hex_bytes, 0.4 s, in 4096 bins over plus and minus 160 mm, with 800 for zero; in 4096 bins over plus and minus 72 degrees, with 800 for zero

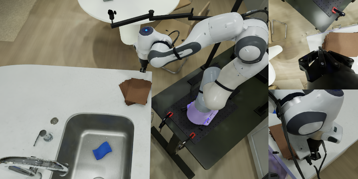R 69 955 765, 2 100 7, -28 7 -96, 0. Camera 1039, 0 84 55, 100 -1 0

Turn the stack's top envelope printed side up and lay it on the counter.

8017FC801800800800FFF
